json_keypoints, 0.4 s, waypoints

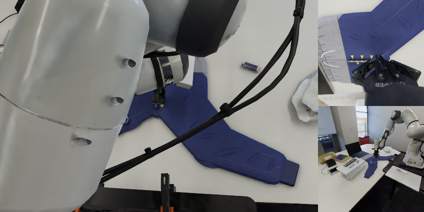R 520 -56 34, -1 3 -100, -100 5 1, 12. Camera 4 -199 850, 51 16 -85, 9 -99 -13
{"arm": {"points": [521.7, -59.3, 154.2, 536.1, -56.6, 34.1, 504.4, -54.8, 34.5]}}

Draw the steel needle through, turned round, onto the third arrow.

{"arm": {"points": [526.2, -60.4, 150.2, 541.7, -60.7, 30.1, 509.9, -59.0, 30.2]}}
